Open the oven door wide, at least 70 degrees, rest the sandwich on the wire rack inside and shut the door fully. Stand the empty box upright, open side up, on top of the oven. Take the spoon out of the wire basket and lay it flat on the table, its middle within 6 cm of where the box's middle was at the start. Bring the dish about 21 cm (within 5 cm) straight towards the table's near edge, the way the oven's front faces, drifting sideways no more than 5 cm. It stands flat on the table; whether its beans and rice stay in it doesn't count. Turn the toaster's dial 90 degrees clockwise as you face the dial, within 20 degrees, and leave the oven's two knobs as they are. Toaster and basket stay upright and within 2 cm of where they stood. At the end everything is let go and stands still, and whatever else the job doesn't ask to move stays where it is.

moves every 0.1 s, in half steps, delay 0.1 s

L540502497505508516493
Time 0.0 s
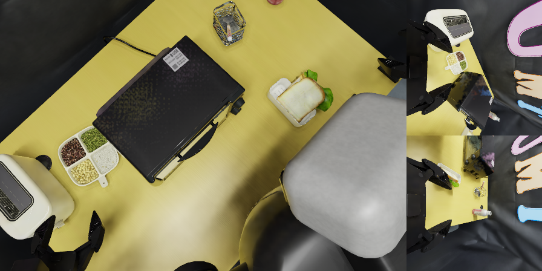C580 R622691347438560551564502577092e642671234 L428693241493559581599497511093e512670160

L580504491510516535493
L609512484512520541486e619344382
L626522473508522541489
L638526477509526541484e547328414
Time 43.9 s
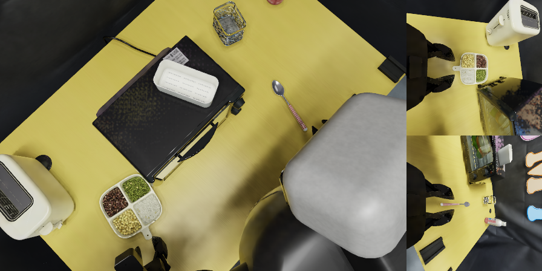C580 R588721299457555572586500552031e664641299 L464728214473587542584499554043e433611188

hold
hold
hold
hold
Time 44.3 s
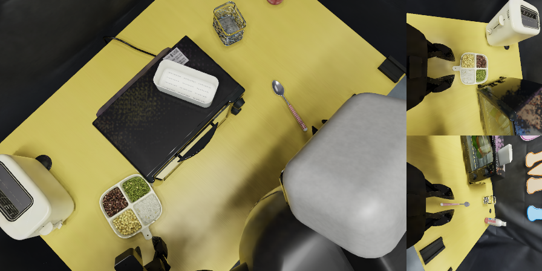C580 R588721299457555572586500552031e664641299 L464728214473587542584499555043e433611188

hold
hold
hold
hold
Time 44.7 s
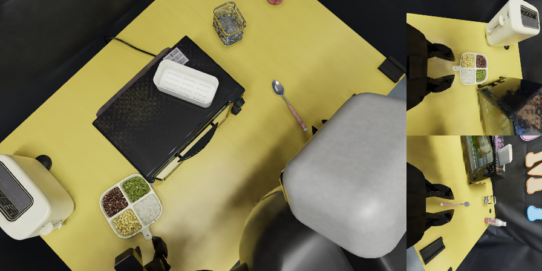C580 R588721299457555572586500552031e664641299 L464728214473587542584499555043e433611188

done
